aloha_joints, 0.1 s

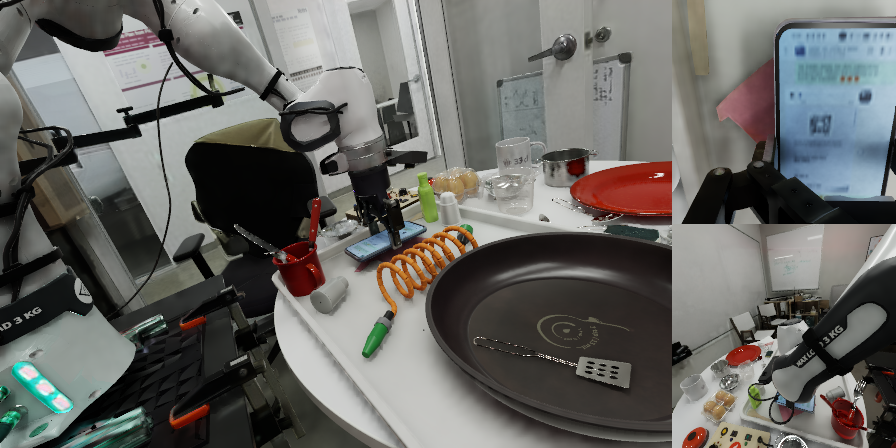R joints 54 47 -40 -121 58 146 153, 529 92 34, 0 1 -100, -2 -100 -1, 79. Camera 237 -474 333, 31 89 -34, 87 -41 -28
[0.949, 0.825, -0.699, -2.119, 1.013, 2.549, 2.664, 0.89]

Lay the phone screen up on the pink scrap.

[0.957, 0.884, -0.713, -2.070, 1.053, 2.525, 2.651, 0.43]
